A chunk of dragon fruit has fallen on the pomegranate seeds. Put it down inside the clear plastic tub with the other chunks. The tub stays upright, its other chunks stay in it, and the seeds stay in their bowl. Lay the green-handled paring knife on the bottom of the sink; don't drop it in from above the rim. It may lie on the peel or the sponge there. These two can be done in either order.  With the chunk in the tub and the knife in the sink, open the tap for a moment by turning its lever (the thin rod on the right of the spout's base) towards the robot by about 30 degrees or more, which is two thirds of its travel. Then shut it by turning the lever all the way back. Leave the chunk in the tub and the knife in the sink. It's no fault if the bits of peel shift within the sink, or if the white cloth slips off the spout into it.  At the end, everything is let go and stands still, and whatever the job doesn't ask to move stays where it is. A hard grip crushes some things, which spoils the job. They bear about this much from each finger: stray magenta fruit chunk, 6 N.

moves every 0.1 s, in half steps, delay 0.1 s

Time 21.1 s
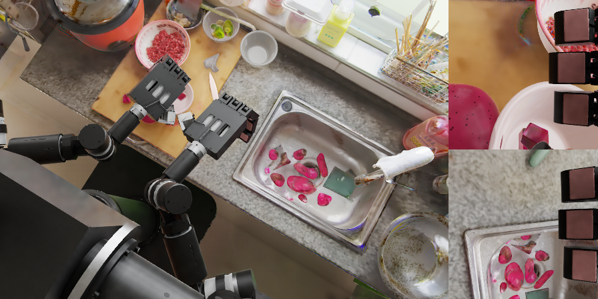C580 R495800317480564574596527503041e487770201 L453822351567574501509493401035e343766296 E500559

hold
hold
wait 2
L500488500
L500474500
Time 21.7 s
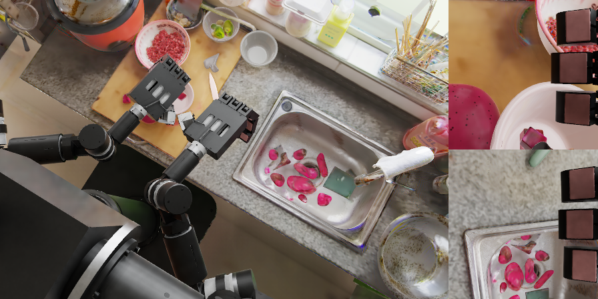C580 R495800317480564574596527503041e487770201 L453821351567575501509493401035e343766296 E500559

L496454500
L491438501
L462440495
L434448491e430518488
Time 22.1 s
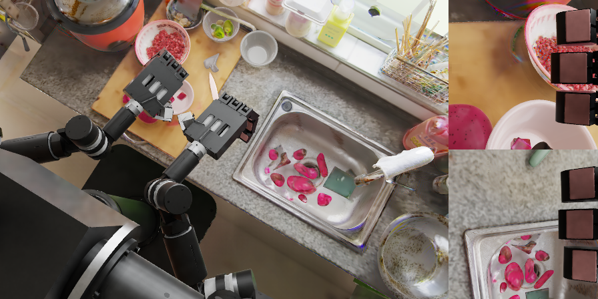C580 R495800317480564574596527503041e487770201 L451810351566575501509494401035e339767293 E500560

L428458489e426518497
L429466491
L449478493
L467490496
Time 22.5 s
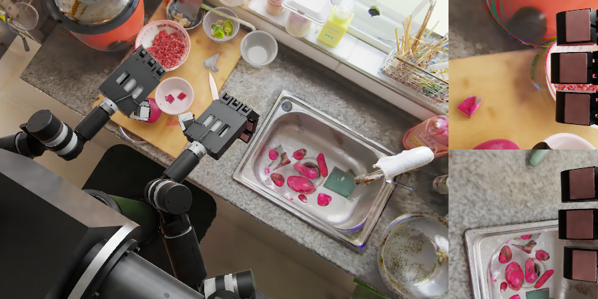C580 R495800317480564574596527503041e487770201 L437801349567575501509493401035e325770291 E500560

L485494498
hold
hold
hold
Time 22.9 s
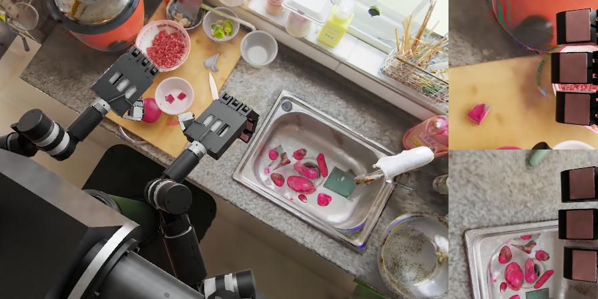C580 R495800317480564574596527503041e488770200 L434800349567574501509493401035e322770290 E500560

R500504500501492502500
R502506499503484501500
R506510499504470500500
R504514500506458499500
R509518499508452498500
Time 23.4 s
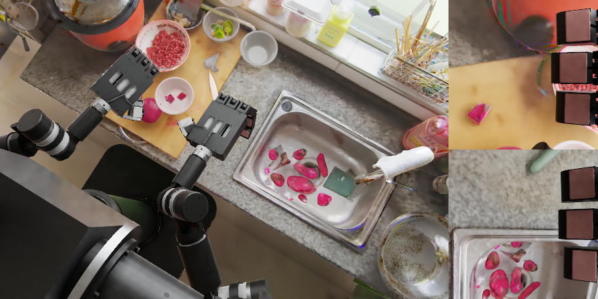C580 R494801317465562571594528521041e499772195 L434800349567574501509493401035e322770290 E500560

R512518500508448498500
R516518500508448498500
R516518500508448498500
R514518501508448498500
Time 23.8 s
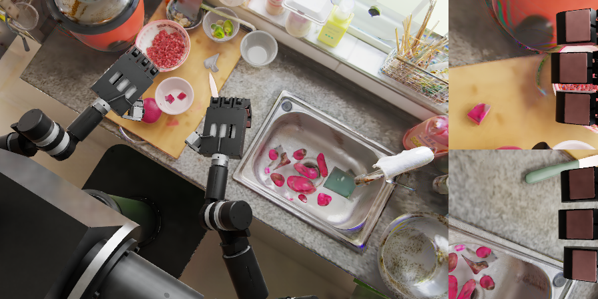C580 R494804318439557555577525559041e529768188 L434800349567574500509493401035e322770290 E500560

R515520502508446498500
R515520502508448498500
R515516505510448497500
R514518503508446498500
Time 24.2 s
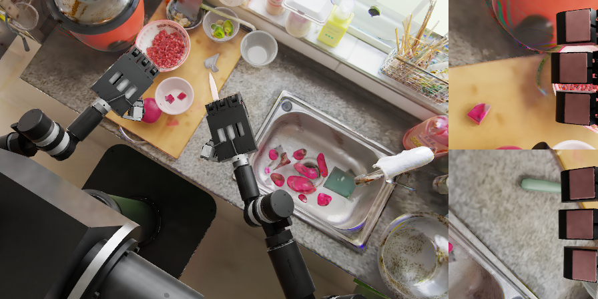C580 R495808318422555529546520587041e554758192 L434800349567574500509493401035e322770290 E500560

R510514506509446499500
R509516507509448499500e501494556
R509518507509450499500e481502570
R507518508509448499500
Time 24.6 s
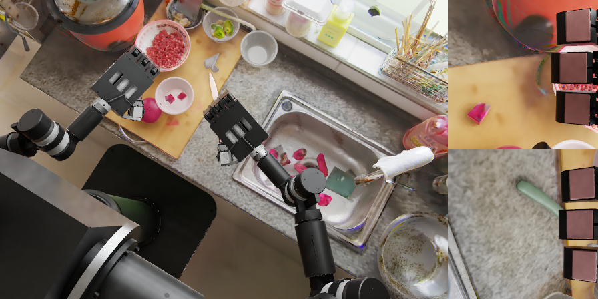C580 R496812318416554498506514599041e559753204 L434800349567574500509493401035e322770290 E500559

R509518511508448498500
R502514511509448499500e438484645
R504514511509448499500e382460699
R496508509509454495500
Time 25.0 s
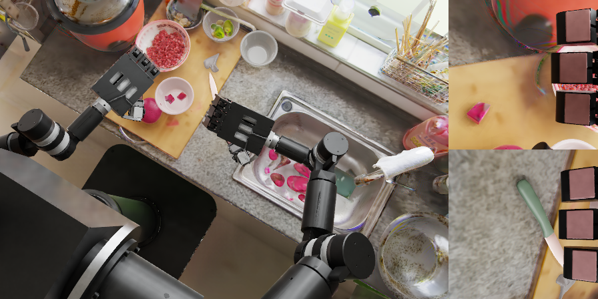C580 R498816318423556468466507594041e550750230 L434800348567574500509493401035e322771290 E500559

R489498504506470494500e422468622
R495502508501494497500e472492535 L500506500
R498498504
L500494500
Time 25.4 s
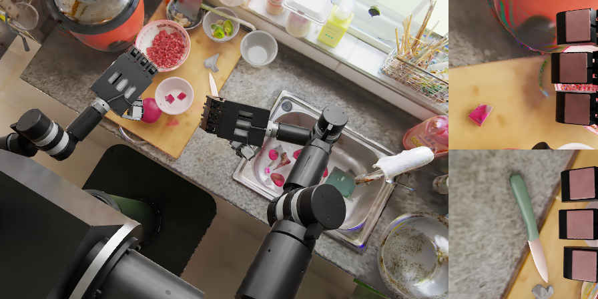C580 R497817319431559457451505587041e537744253 L433801349567574501510493401035e322773289 E500559

L502494499
L502498499
hold
hold
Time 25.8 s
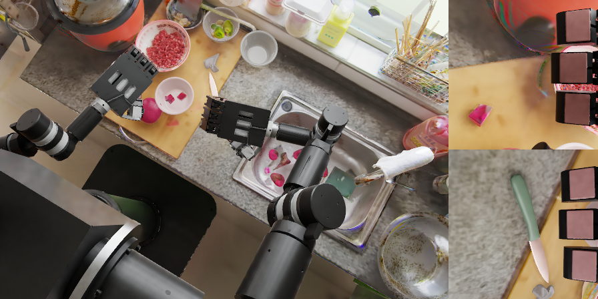C580 R497817319431559457451506587041e536744253 L433800349567575501510493401035e322772289 E500559

R499502503500508500523
R499502505500516500523
R494500506503530501506 L500496500
R494502510503542501500
R476502507502554503500e618632209 L500508500
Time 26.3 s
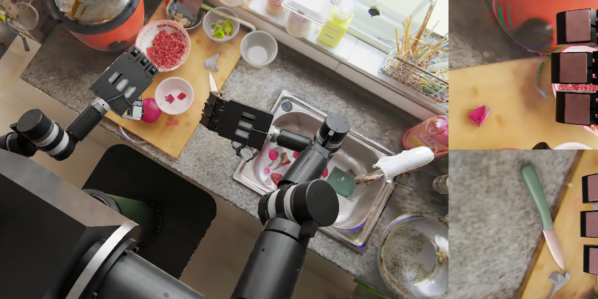C580 R499818321426561470465504594063e527739255 L433799349566575501509493401035e322768290 E500559

R479504508503560501500e662678112 L500510500
R489508509504558495500e712694062 Le500512500
R485506509502552499500e752710035 L500504500e501532497
R488506507503552501500e764732014 L498508501e500550493
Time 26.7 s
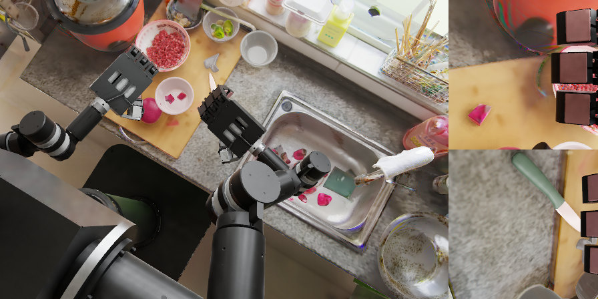C580 R496819325421561506508500600064e500736257 L433799349567574501510492401035e321761291 E500559

R488504512503552501500e755754003 L498514501e500570488
R486504508504552502500e735772001 L500516500e500590488
R487504510503552501500e698790009 L500516500e498608485
R487506505500554500500e641794031 L498516501e496628481
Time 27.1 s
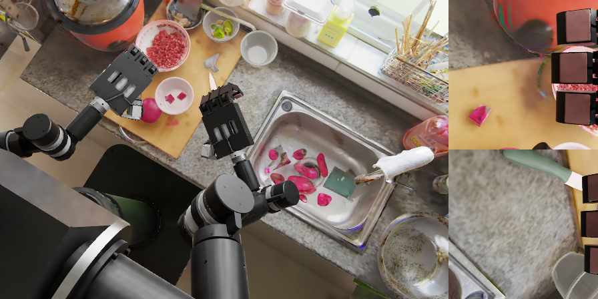C580 R495821328430559540547496588064e486733246 L433798349567575501510492401035e322751292 E500559

R485504506498556501500e570790065 L498518501e494648478
R484504505498550504500e518780110 L500518500e492668475
R483502507502544503500e472768161 L500518500e488688472
R490502503502532503500e445760207 L499518503e482708469
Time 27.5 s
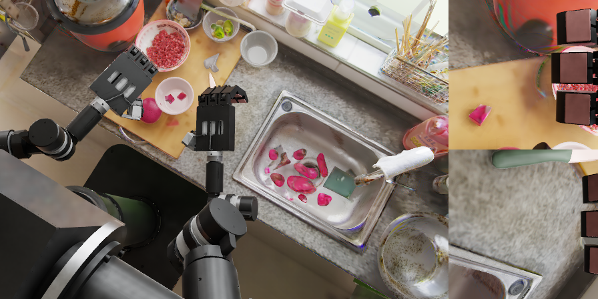C580 R493822332452559565577494563064e482733231 L433798349567575501510493401035e323743293 E500559

R500510496500522504500e393730261 L498524501e481714467
R512500500502514503500e351692307 L499526498e484704470
R523492503502510499500e343664333 L502518499e490684471
R543488498501510497500e356644351 L501510497e491664473
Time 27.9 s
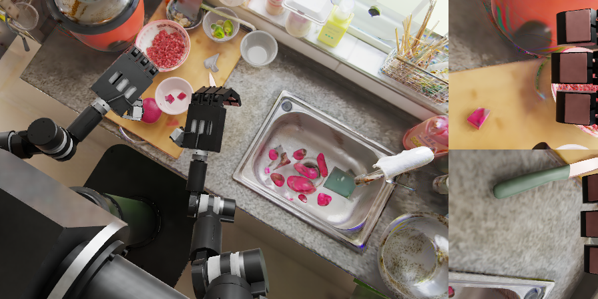C580 R486824333456556570583496556064e489746215 L433800349566575502509495401035e323749293 E500559

R558494489497510495500e376626369 Le492644475
R555504484497510495500e402610398 L502490499e493624476
R513508490e430592430 L500486500e497604479
R499506498e447576450 L500482500e496584481
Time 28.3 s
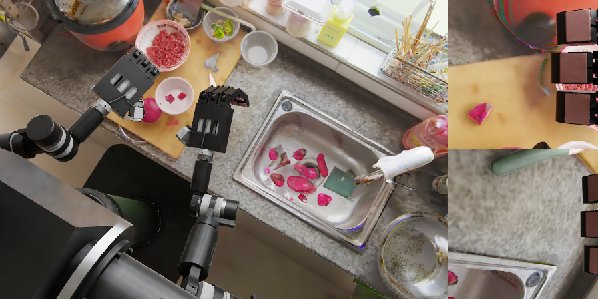C580 R493822332460558571585494552064e478754203 L433802349566575501509493401035e322759292 E500559

R499504498e460558464 L500480500e498566485
R499504498e474540476 L498480501e498546489
Re486524488 L498478501e499526491
R496508493 L498478501
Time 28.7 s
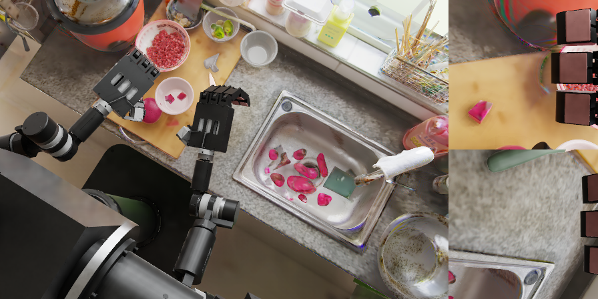C580 R493823332461557572585493552064e473762198 L434803349567574500509492401035e322768291 E500559

R497498495 L498474501
R498494497 L498480501
R499494498 L500486500
R499496498 L500492500
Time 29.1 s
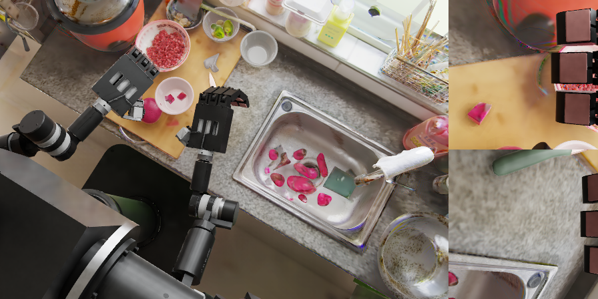C580 R493823332460557572585494552064e472763198 L433801349567574501509493401035e322768290 E500559

L500496500
hold
hold
hold
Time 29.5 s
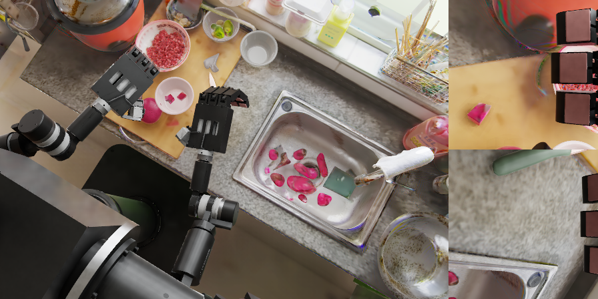C580 R493823331460558572585494552064e472763198 L433800349567575501509493401035e322768290 E500559

hold
R502516503
R507532508
R508542509
R508548509498500501500
